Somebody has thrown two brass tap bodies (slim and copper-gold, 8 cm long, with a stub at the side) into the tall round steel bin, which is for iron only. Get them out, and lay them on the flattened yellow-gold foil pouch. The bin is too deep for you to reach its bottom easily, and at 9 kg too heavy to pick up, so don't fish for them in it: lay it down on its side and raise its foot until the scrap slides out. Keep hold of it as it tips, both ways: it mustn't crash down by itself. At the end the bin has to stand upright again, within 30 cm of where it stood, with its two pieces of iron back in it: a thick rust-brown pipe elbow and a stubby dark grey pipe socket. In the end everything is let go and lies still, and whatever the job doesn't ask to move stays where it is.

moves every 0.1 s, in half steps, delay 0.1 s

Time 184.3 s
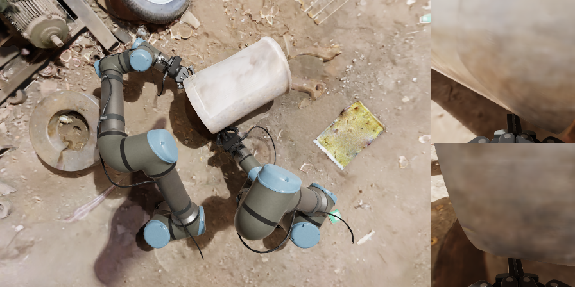C595 R494766252445547569578499563000 L472768296579538452454487412000

R500504498 L498506500
R500504496 L498508502
R502506496 L498508502
R502508496 L498506504
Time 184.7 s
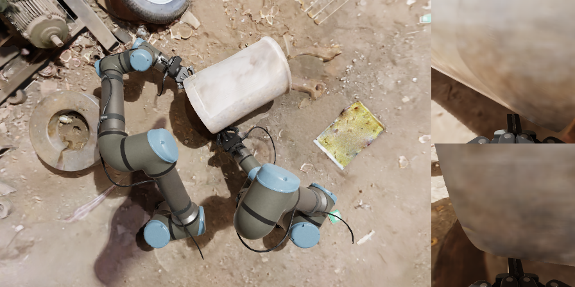C595 R494766252445546569578499563000 L472768296579538452453487413000

R502508496 L498504504
R502508494 L498506504
R502506494 L498504502
R502506496 L498504500
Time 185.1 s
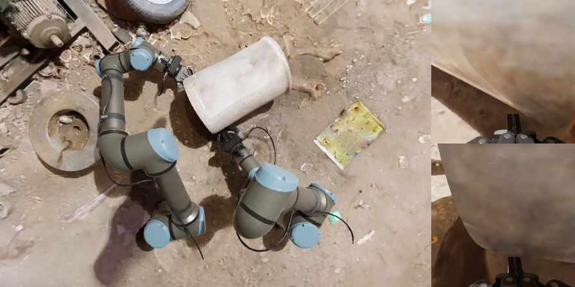C595 R494767251445546569578499563000 L472769296579538452453487413000

R500504498
R500504498
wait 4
R515494485
R551478453498502500500
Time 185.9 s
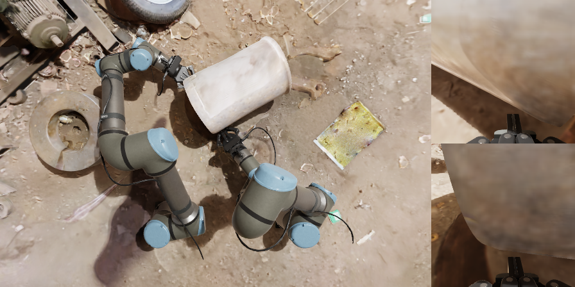C595 R495768251445547569578499563000 L472769296579538452453487413000

R582460426
R578456434
R542474466
R510490493
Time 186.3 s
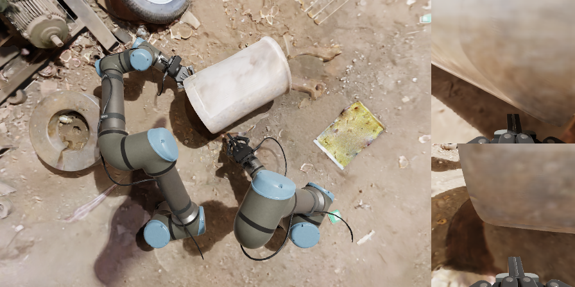C595 R507762240446548569578499562000 L472769296579538452453487413000

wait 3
R502500504
R511502517500502498500
R526508533498504492500
R543514550495506486500
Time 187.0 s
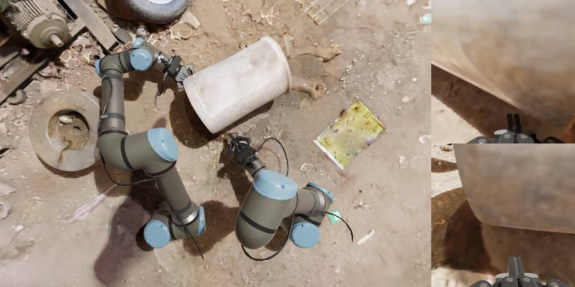C595 R508762241446548569579499562000 L472769296579538452453487413000

R559514563493504484500
R574512574491504481500
R592508579489506481500
R608502580485506481500
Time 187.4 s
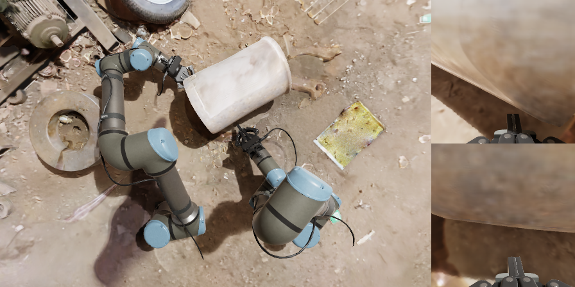C595 R520765253454557568580493560000 L472769296579538452453487413000

R624494575485506485500
R635484567483506487500
R643476558484506491500
R646468546484506495500
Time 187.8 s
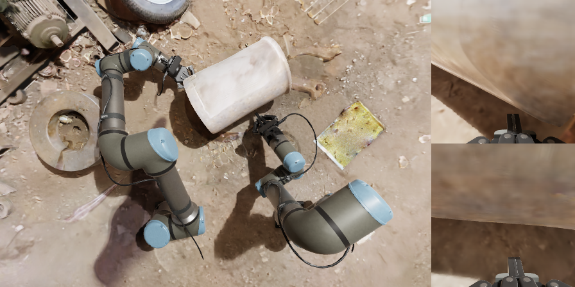C595 R542764266463568563582491557000 L472769296579538452453487413000

R643462532486506499500
R633458517486506501500
R618456508488504501500
R598462499492504502500
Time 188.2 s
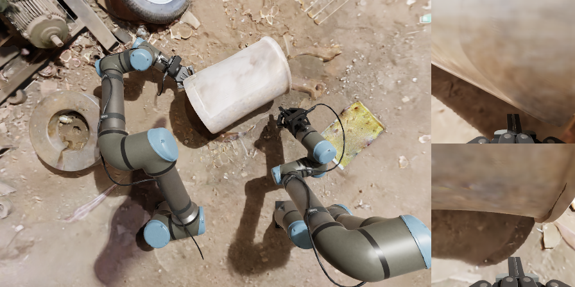C595 R570757271466575557584497555000 L472769296579538452453487413000

R574468498496504502500
R546480496
R520488499
R504496500
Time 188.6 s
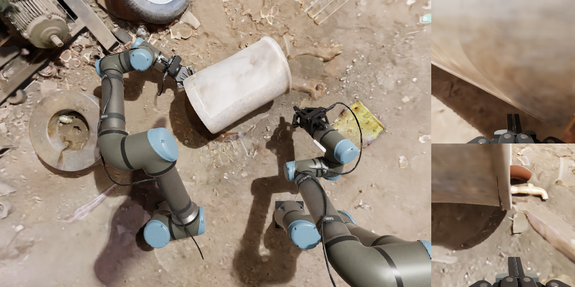C595 R580753271466576556585498553000 L472769296579538452453487413000

hold
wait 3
R500500504498500502500
R499502512496500502500
R499506528492498502500
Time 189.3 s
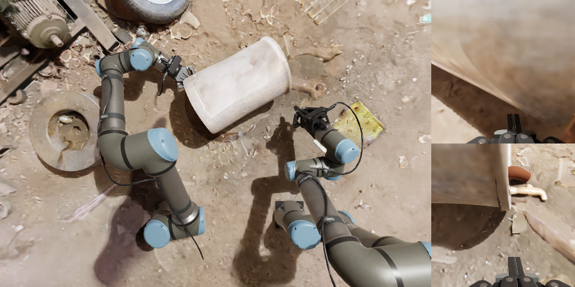C595 R580752271466576556585499553000 L472769296579538452453487413000

R498508542488498499500
R499508556484498501500
R501506562480500501500
R502504570478498503500
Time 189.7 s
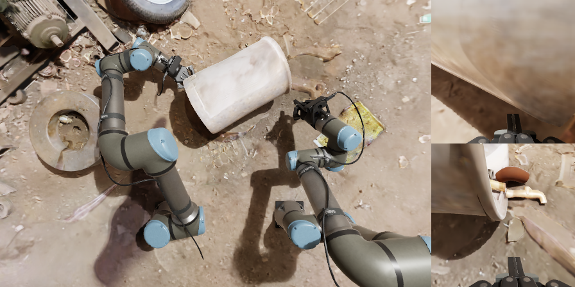C595 R580753279465580549584504554000 L472769296579538452453487413000

R502502572476498503500
R504498576476498505500
R506496574474498505500
R508490571474498505500
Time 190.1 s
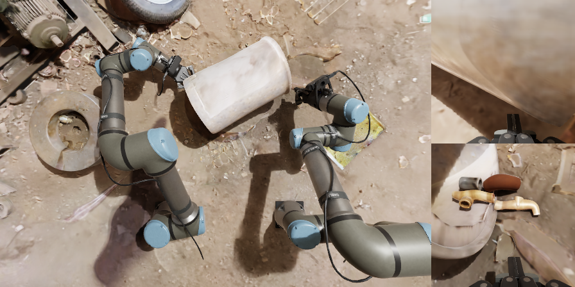C595 R580753295462586534583515553000 L472769296579538452453487413000

R511486565472500505500
R513480559474500507500
R515478553474500507500
R516476545476500507500
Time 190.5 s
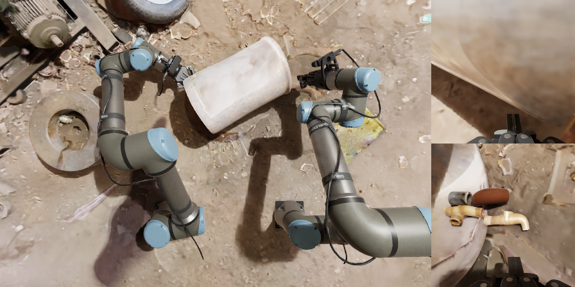C595 R582750305460589521582526551000 L472769296579538452453487413000

R514476539478502507500
R514476531480502507500
R513478525482500507500
R511480519486500505500
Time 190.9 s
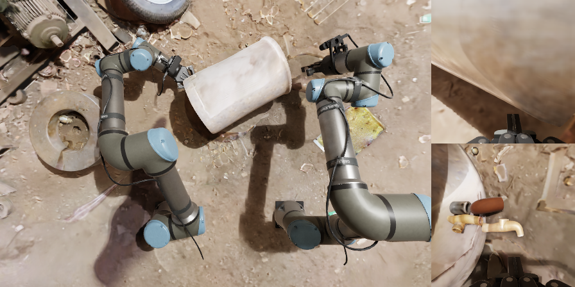C595 R585745311456589509581536546000 L472769296579538452453487413000

R507486512490500503500
R506492506494502502500
R502498504
hold
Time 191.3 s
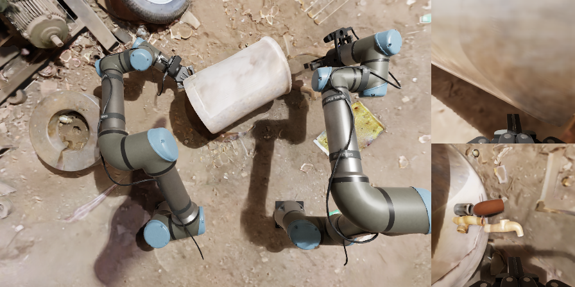C595 R586743314454589503581540543000 L472769296579538452453487413000

hold
hold
hold
R500500500500500500540
R500500500500500500540
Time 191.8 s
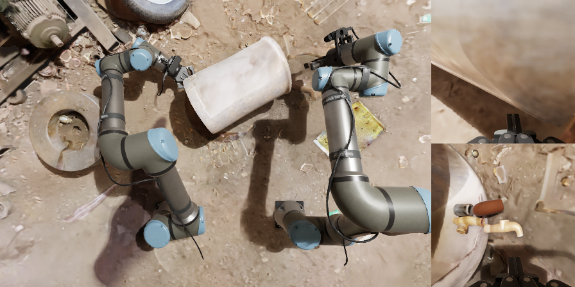C595 R586743314454589503581540543002 L472769296579538452453487413000

R500500500500500500540
R500500500500500500537
R500500500500500500524
R500500500500500500511
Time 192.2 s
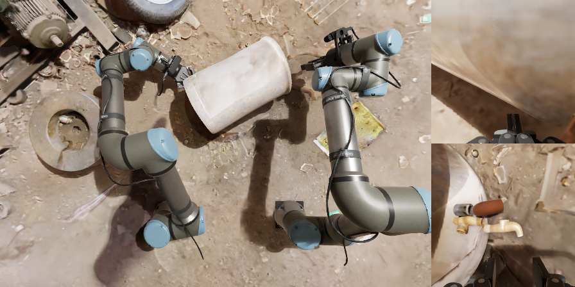C595 R586743314454589503581540543052 L472769296579538452453487413000

hold
hold
R498480504502500498500
R493428514511502491500
R485346525521508479500
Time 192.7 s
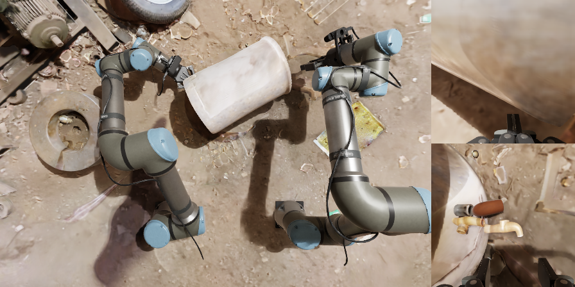C595 R586740315455589505582539543052 L472769296579538452453487413000

R478258529536514470500
R473182517548522466500
R484274503535516480500
R485236479541522482500
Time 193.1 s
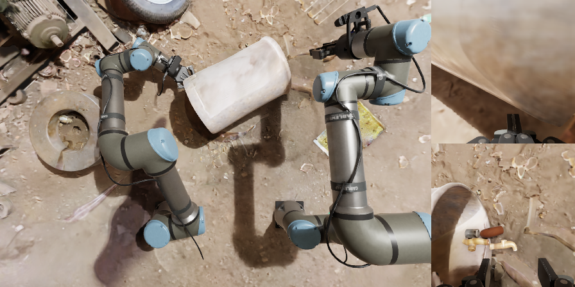C595 R582692318474591532591512540052 L472769296579538452453487413000

R493176446553530485500
R493208448547526486500
R509202410552530497500
R529168363560536505500
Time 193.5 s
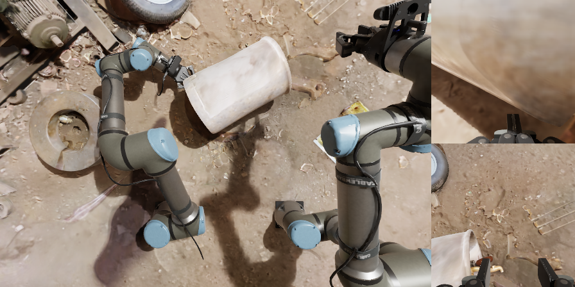C595 R581649311486582556596498528052 L472769296579538452453487413000

R525204373554530505500
R548228344551530513500
R572236312553532521500
R565264327547528519500
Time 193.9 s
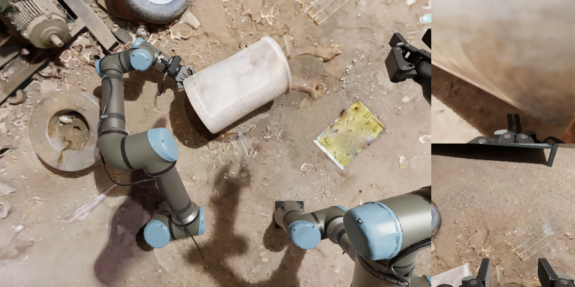C595 R589587280498553585600499503052 L472769296579538452453487413000

R577312334541524520500
R585340334539522524500
R576360352535518522500
R562410389523512517500
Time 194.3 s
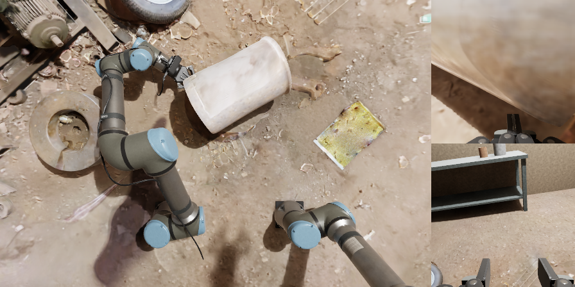C595 R602558253505533594599512491052 L472769296579538452453487413000

R540448430513508511500
R535456440512506509500
R511490485
hold
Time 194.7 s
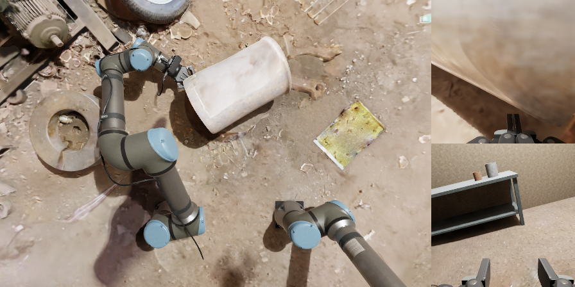C595 R609549241507525597597519488052 L472769296579538452453487413000

hold
hold
R500484494504500500500
R499442484514498499500
R502384466528498499500
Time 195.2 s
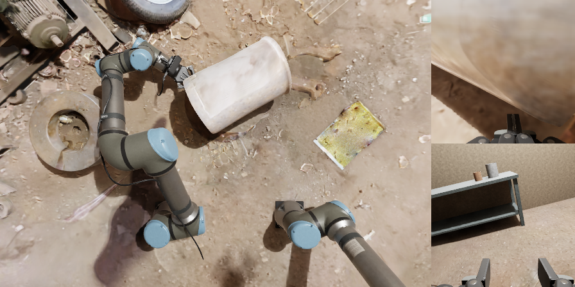C595 R609545240507522597597519489052 L472769296579538452453487413000

R513336447540498500500
R536318430546498506500
R566326423545500514500
R598352429541502524500
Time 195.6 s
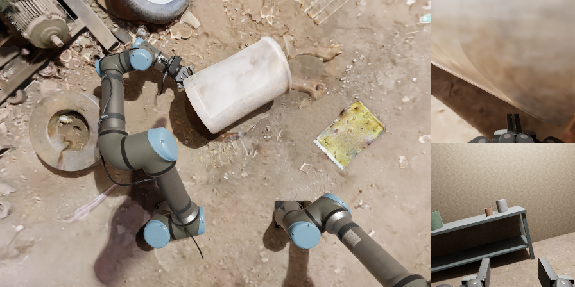C595 R613518230506499600597523494052 L472769296579538452453487413000

R619394448530502534500
R632438471520502537500
R620478496508500534500
R595504513503498526500
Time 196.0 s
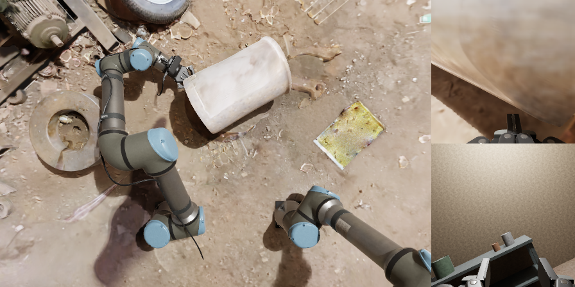C595 R638500221510482598589546500052 L472769296579538452453487413000

R557512515499498518500
R524508509500500508500
R510502501
hold
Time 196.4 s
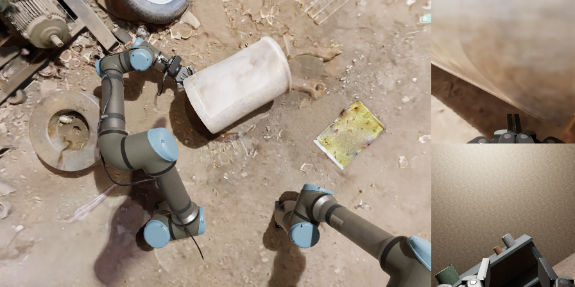C595 R645501223511483598585552500052 L472769296579538452453487413000

hold
hold
R514502497500500506500
R563510489503500522500
R629526479506500544500
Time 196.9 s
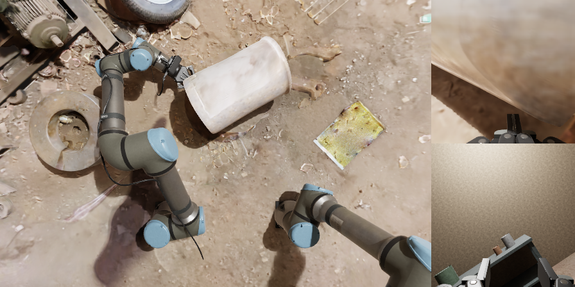C595 R647501223511483598584554500052 L472769296579538452453487413000

R693560478506500568500
R739608487505500590500
R752668507498496606500
R658626512498496572500
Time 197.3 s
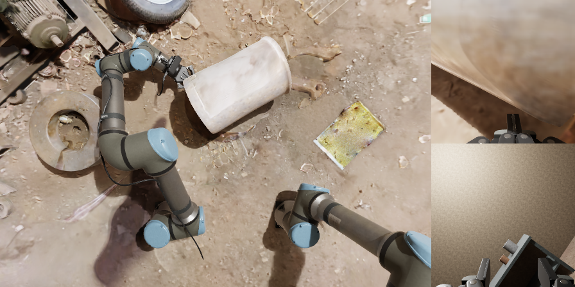C595 R682515220518487597551586502052 L472769296579538452453487413000

R641662532492492576500
R636720549487486591500
R612694548488488579500
R567708558484484579500
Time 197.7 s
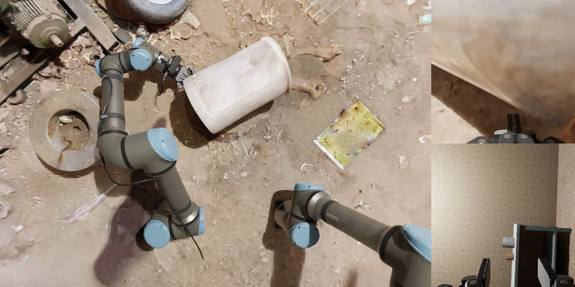C595 R710549226516502599499600498052 L472769296579538452453487413000

R534736570479478587500
R525708563482480575500
R485686557482478567500
R457682558480476569500
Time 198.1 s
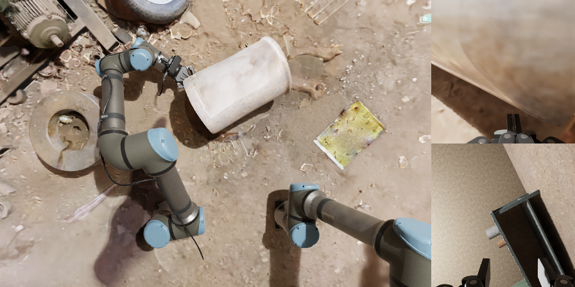C595 R716586237499517598453587484052 L472769296579538452453487413000

R434722569475468585500
R433660549481474563500
R450592527490484538500
R477544513495494518500
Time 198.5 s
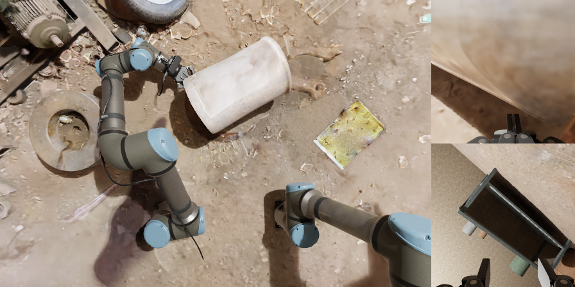C595 R706617246475523594426558466052 L472769296579538452453487413000

R494512504
hold
hold
hold
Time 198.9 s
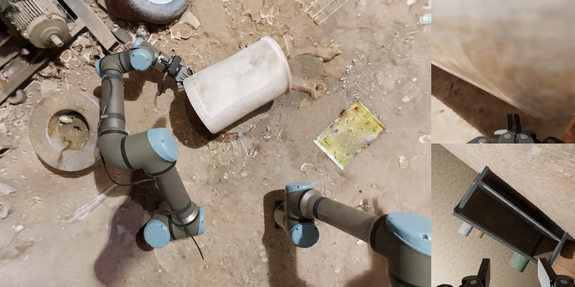C595 R705621247472523593424554464052 L472769296579538452453487413000

R493508510498496500500
R480528535496486502500
R456562572490474501500
R430598606484460503500
R399630635476450501500
